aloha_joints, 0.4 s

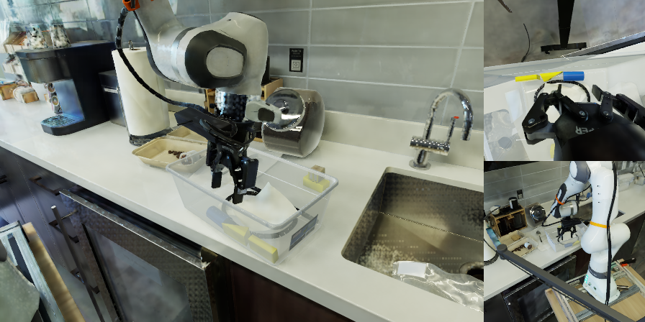R joints -1 17 -3 -140 3 145 0, 421 -22 71, -22 4 -98, 12 99 1, 76. Camera 81 -439 419, 61 65 -45, 71 -70 -6
[-0.018, 0.294, -0.044, -2.451, 0.048, 2.537, 0.001, 0.86]

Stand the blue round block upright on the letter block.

[-0.006, 0.287, -0.054, -2.465, 0.018, 2.546, 0.013, 0.86]
